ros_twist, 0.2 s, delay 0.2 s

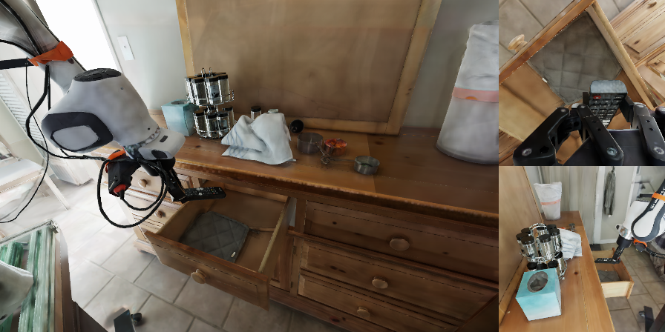R 423 -17 -24, 24 8 -97, 19 98 12, 43. Camera 301 -504 342, 52 67 -53, 76 -64 -7

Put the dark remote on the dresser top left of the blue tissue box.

twist: {linear: {x: -0.041, y: 0.196, z: 0.191}, angular: {x: 0.11, y: 0.02, z: 0.46}}
gripper: {position: 0.003}
